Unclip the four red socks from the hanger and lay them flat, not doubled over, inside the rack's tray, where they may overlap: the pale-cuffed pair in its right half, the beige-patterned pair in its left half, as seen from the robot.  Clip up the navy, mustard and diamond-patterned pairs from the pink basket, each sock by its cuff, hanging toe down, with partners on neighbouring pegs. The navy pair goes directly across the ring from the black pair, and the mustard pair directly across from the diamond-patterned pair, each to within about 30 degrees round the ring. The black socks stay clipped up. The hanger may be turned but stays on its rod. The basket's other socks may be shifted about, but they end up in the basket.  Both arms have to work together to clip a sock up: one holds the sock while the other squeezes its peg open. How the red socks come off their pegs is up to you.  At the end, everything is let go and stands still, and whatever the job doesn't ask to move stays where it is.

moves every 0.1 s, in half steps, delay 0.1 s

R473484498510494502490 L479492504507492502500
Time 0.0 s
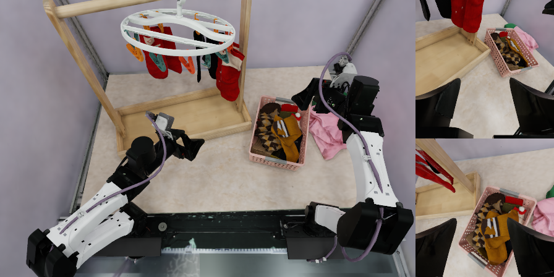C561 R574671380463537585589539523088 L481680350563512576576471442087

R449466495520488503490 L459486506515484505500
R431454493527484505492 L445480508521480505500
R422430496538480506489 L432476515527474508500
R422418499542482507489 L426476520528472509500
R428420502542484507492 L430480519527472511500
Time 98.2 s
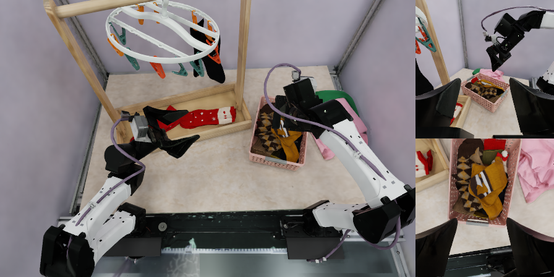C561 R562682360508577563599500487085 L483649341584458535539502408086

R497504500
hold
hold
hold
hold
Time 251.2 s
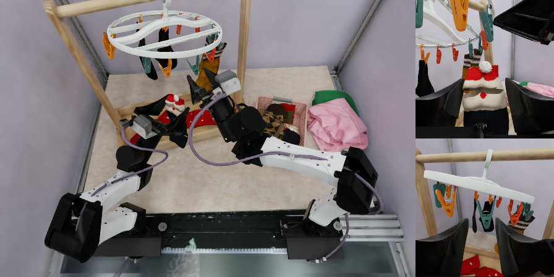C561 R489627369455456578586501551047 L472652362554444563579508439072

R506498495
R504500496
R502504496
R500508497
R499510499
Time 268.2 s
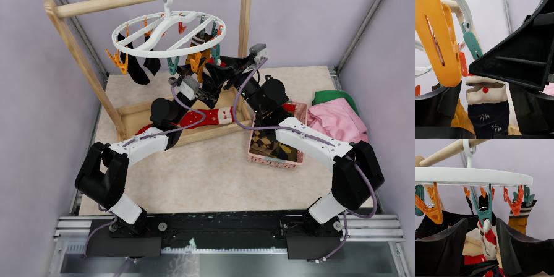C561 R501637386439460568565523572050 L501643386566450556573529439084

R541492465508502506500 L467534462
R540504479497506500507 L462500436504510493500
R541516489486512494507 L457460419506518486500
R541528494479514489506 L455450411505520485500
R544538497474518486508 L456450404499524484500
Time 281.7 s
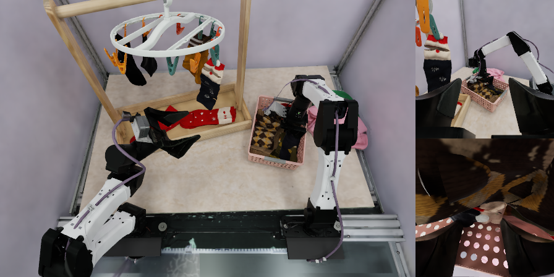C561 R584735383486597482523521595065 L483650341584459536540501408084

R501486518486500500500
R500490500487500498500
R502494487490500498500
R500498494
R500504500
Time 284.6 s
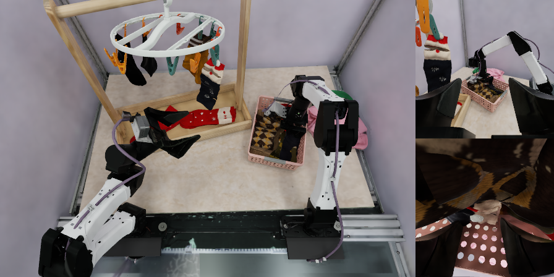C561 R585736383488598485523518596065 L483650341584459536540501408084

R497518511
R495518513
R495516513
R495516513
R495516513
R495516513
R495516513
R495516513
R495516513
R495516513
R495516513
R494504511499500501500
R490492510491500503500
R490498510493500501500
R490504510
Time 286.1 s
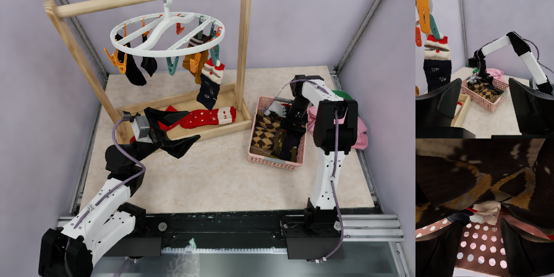C561 R585736383489598481523521595065 L483650341584459536540501408084

R490504510
R490508510
R490514510
R490516510
R490516510
R490516510
R490516510
R490516510
R491514511
R490516510
R490516510
R490514510
R490516510
R491514511
R490516510
R490516510
R490514510
R490516510
R491514511
R494514508503500503490
R496512507503500503490
R498512513503500503482
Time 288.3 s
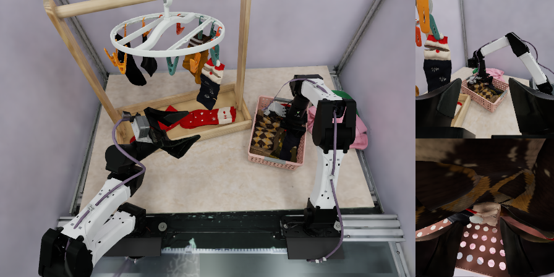C561 R585736382488597479523523595057 L483650341584459536540501408084

R499512523504500502488
R501510527504500502478
R499510525504502502485
R499508525503502503477
R498508521503502503483
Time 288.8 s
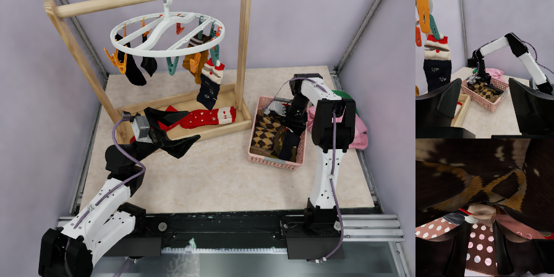C561 R585736384490597480523522595035 L483650341584459536540501408084

R497504520504500504466
R492506515503502506473
R492508515503502506474
R492508515503502506476
R494508514503502506476
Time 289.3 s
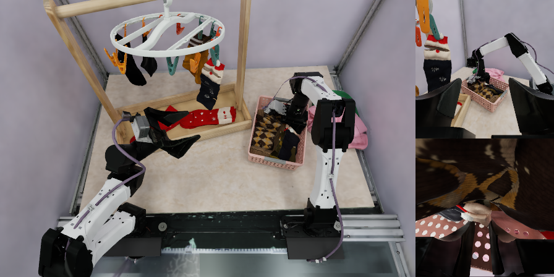C561 R585735385490598480523522595024 L483650341584459536540501408084

R494510514503502506477
R493510512503502506490
R493510512503502506490
R493510512503502506490
R493510512503502506490
R493510512503502506490
R493510512503502506490
R493510512503502506490
R493510512503502506490
R493510512503502506490
R493492510503502506490
R493476510
R493460507
R493446507504502504490
R494436505504502504481
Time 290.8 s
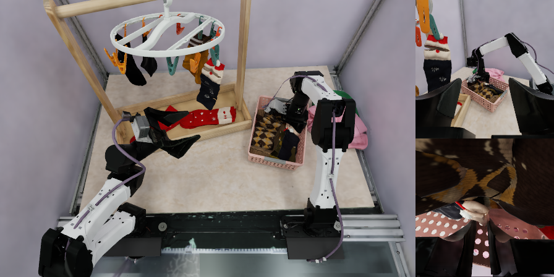C561 R586734385490597480523522595019 L483650341584459536540501408084

R494426503505502506483
R494434505507502504486
R493444507507502504489
R493450510510502505490
R494452511510502505491
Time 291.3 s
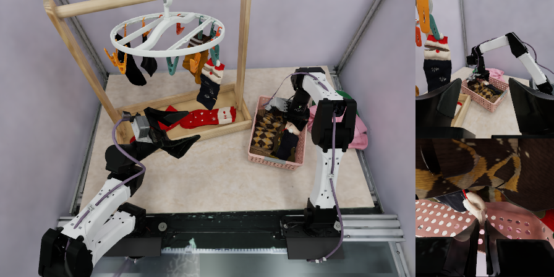C561 R586730384490597477523524594010 L483650341584459536540501408084

R495454513510502505492
R495454513510502505492
R495458513510502505492
R496468507508500503495
R500474500
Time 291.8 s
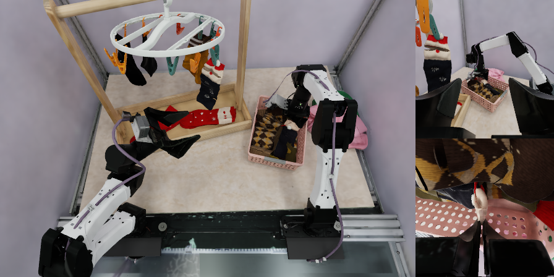C561 R585726386488597481523522595004 L483650341584459536540501408084

R501484499
R503494497
hold
R501504499
R503506500
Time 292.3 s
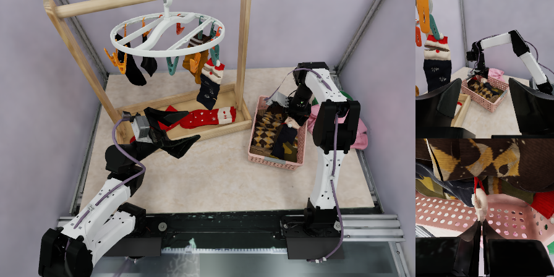C561 R585723385487598482523520595004 L483650341584459536540501408084

R503504500
R503504500
R503504500
R503504500
R501504499
R501504499
R503474500506502500497
R501444501510502502497
R501426501514502503497
R500402503521504505497
R499390501525504506497
R497388500527504508497
R496420498521504508497
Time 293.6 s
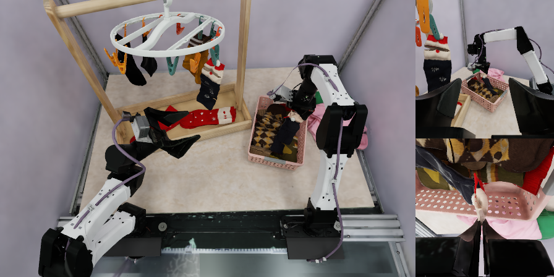C561 R585709386487599493524510597004 L483650341584459536540501408084

R493424498522504509497
R493424498524506511497
R493410501528506512497
R494422503524506511497
R493412507529506511497
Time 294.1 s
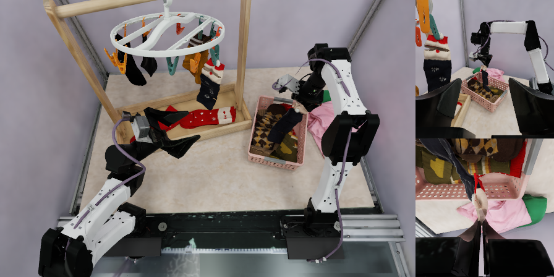C561 R586696386484599506525499597004 L483650341584459536540501408084

R491412505531506512497
R490406504533506515497
R475404494533508518497 L509498492511496506500
R458406482529508519497 L517496486522490512500
R450426479522506521497 L517496486525486515500
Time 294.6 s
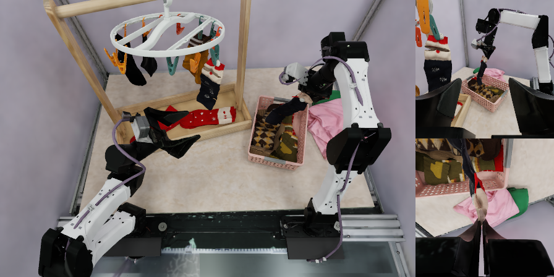C561 R585681385480595522529484594004 L484650341584459536540503408084

R434446471513506520497 L517496489528482518500
R421462465506504521497 L513498499526476519500
R412470456502504523497 L516500502526474519500
R430482464499504520497 L511506506518478516500
R433484461498506521497 L508506509519476518500
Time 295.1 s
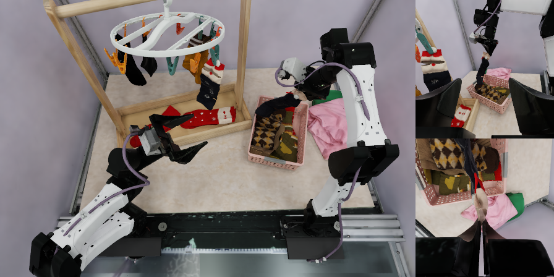C561 R575670378473591530532479592004 L489648335586460532543523413084

R431484461496506523497 L508504509521476519500
R418484453495506524497 L513500502525476521500
R429486462498504521497 L510498499521480516500
R429482459498506521497 L507500504521478516500
R429482459498506521497 L505502506522476518500
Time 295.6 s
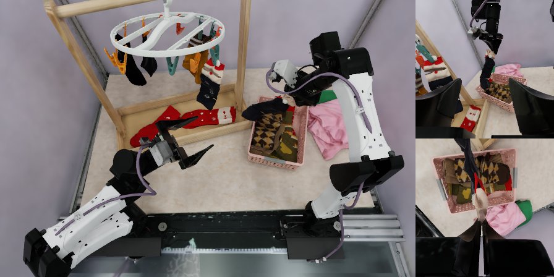C561 R563665368465588531537483591004 L493648333587464533547539421084

R418480456496506523497 L511500500526476519500
R433488467497506520497 L508498500522480515500
R433484467498506521497 L507494502524478516500
R429484465498508521497 L506494503524476516500
R415480459498506524497 L510492499528476518500
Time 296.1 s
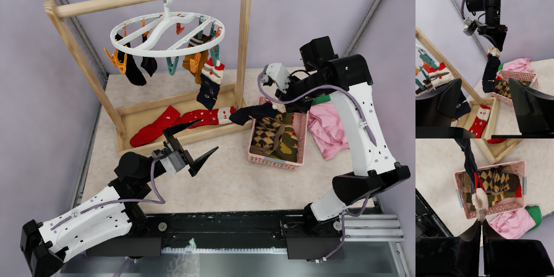C561 R553661359458586530540488591004 L496648332587466537550553431084

R429482474499506520497 L509496497522482515500
R433480478502508520497 L507498504524478516500
R430478478502510520497 L506494503525478518500
R416474472502510523497 L511492498528478518500
R430476481504508519497 L511494498522482515500
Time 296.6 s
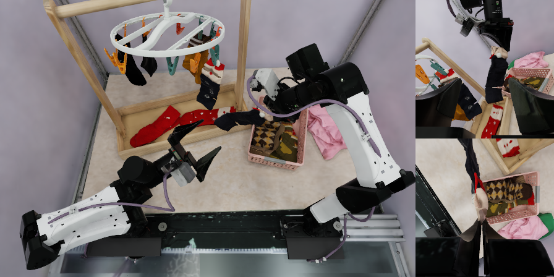C561 R542658350452583528541493591004 L498647329586467538550565443084

R433476484505512520497 L508496500524480516500
R430474484505514520497 L507492502526478516500
R419470477505512523497 L510488496529478517500
R431472485505510520497 L509486495524482514500
R439472494505512520497 L504484499521482511500
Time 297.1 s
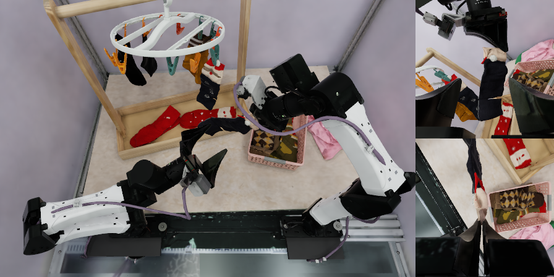C561 R529654340445580526542499591004 L503649326588473540544579457084

R443472501506512519497 L499480501520484506500
R442470499508510520497 L500480500520486506500
R445468502509510519497 L500482500518488505500
R449468507511510520497 L500478500516490502500
R456468511511508517497 L497474500513492499500
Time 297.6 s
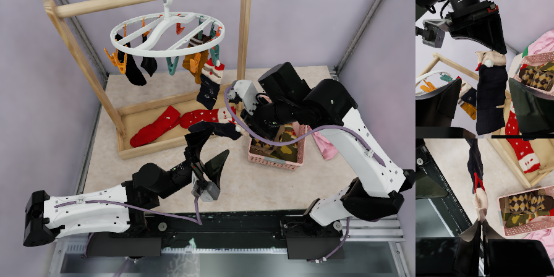C561 R524653335444579526544502590004 L504650326587475543541585467084

R457470513511508517497 L499474499511492498500
R460470513511506517497 L497472497510494496500
R459470511511506517497 L497474497510494496500
R456470511511504517497 L497476497510494496500
R460472513511504517497 L496474498509496495500
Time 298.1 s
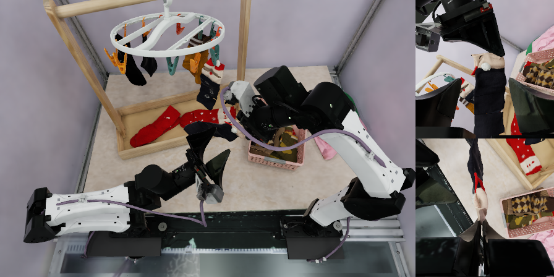C561 R521652333443577528546502589004 L505649326586475544539588472084

R464472517509504516497 L496476498506496495500
R468476522511504515497 L494476500504498493500
R471476522511504515497 L494476500503498494500
R471480522509504513497 L497480500503500494500
R470480520509502513497 L499486499
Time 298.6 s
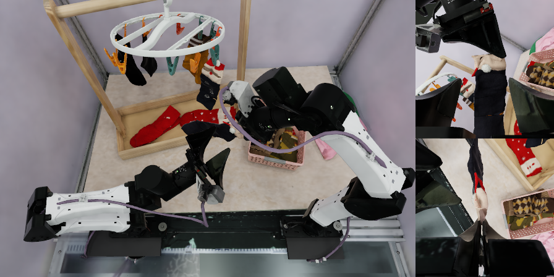C561 R520651333442576529547503588004 L505648326586474545540588475084

R473482517508502512497 L499494499
R477484516508502509497
R484490512505502506497
R490494510
R494500505
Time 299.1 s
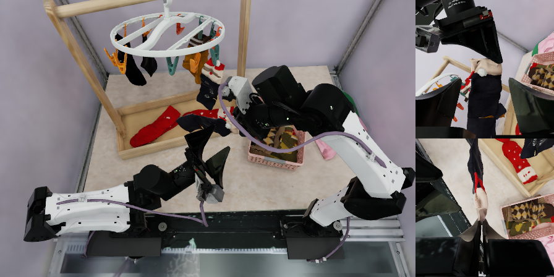C561 R517649335438571533548501588004 L505646326585472545542588476084

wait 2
R503502497
R503502497
R503500497
R503502497
R503500497
R503502497
R503502497
R503502497
R503502497
R503502497 L503504500
R503502497 L508500514
R503502497 L512498527499500499500
L517496533
